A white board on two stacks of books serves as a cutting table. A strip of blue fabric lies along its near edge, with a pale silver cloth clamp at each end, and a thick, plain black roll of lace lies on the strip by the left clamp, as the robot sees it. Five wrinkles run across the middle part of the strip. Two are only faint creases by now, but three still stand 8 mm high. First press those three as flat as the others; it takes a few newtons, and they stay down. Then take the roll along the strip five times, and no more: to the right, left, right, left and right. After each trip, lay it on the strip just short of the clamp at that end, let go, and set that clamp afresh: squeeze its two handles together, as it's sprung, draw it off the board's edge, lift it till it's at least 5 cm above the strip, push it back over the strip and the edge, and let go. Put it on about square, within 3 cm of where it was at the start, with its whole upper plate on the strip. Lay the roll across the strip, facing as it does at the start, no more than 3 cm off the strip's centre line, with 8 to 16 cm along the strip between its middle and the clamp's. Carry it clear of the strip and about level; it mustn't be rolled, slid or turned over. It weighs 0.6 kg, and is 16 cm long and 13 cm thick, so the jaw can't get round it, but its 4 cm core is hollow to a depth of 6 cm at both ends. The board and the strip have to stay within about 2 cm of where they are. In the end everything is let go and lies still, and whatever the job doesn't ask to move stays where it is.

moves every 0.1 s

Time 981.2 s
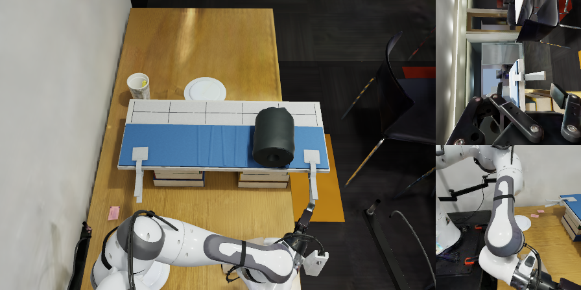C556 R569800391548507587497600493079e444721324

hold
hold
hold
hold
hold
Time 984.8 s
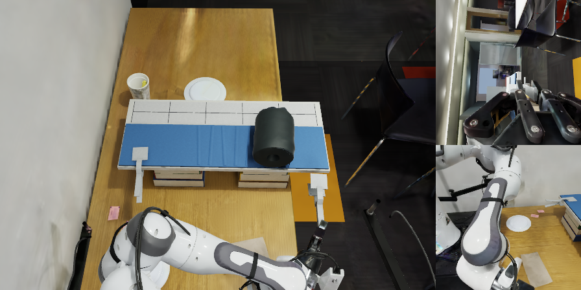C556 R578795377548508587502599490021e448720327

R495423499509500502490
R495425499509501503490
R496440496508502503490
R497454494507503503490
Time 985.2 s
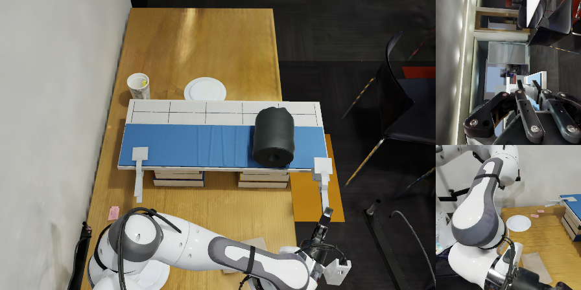C556 R577775378547502588503600496021e444712323

R498471493505503503490
R498482494503502503490
R498498495501502503490e498492497
R499509496500502503490e501498500
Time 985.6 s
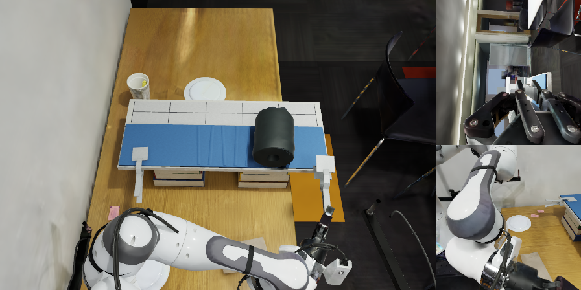C556 R577772377549502587502600496021e443709322

R499529497499501503490
R499547498498501502490
R502560501498501501490
R506566504498501499490
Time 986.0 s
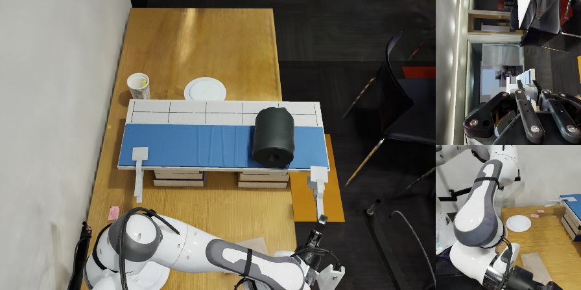C556 R574787375549509587498600491021e444713323

R509561508
R510554511
R510532510503501497490
R509515507503501497490
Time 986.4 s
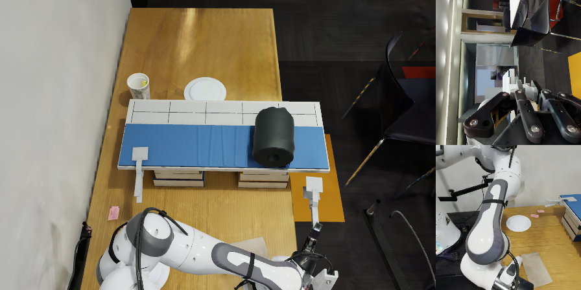C556 R575803377549512586498599488021e448722327

R508501505504501498490
R507495503504501498490
R506494501504501498490
R506494501504501498490
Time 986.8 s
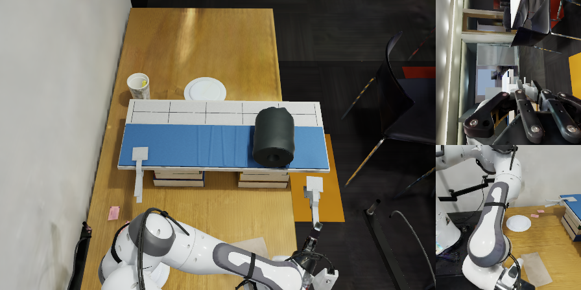C556 R575804378549510587499599489021e449723327

R505495500503501498490
R504498500
hold
hold
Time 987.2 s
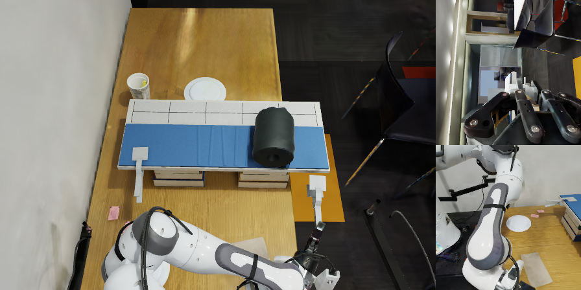C556 R577803378550508586500600491021e451723328

R498500500
R498500500
R498499500
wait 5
R500500510
R501501519
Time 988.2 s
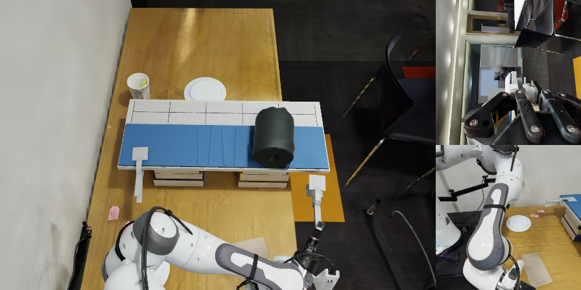C556 R576803379549507587500600491021e451723328

R503502531
R505502539
R508504545501502501490
R510507548502502501490
